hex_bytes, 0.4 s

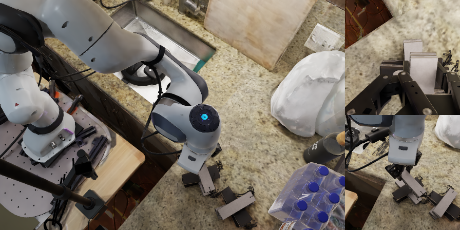R 88 910 238, 4 100 -3, 95 -3 30, 35. Camera 1157, 0 91 41, 100 0 0

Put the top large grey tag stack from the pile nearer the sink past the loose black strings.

8BF89582081B810769FED
